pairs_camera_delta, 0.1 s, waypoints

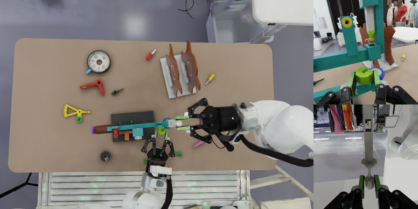R 67 54 642, -98 8 -17, 9 99 -7, 17. L 19 111 897, 17 -98 8, 98 17 5, 31. Camera 1020, 6 -8 -99

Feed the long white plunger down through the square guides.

R: position x=+0 y=+0 z=+5 rotation rx=-0.4 ry=-0.4 rz=-0.1 grip=-17 | L: position x=+1 y=-6 z=+1 rotation rx=-0.4 ry=-0.3 rz=+0.3 grip=-30
